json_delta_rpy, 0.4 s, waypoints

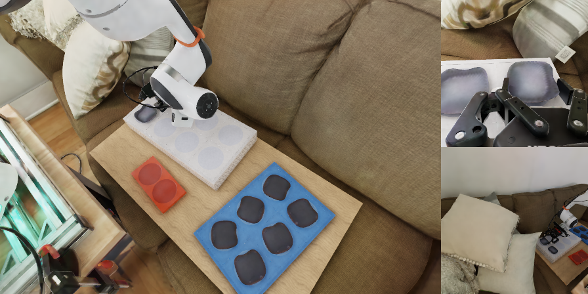R 518 98 269, 7 86 -51, 100 -4 8, 74. Camera 278 -518 880, 30 42 -86, 70 -71 -11

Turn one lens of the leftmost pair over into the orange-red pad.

{"arm": {"position": {"x": -30.9, "y": -26.7, "z": 56.2}, "rotation": {"roll": -3.2, "pitch": -17.1, "yaw": 11.4}, "grip": 0.39}}
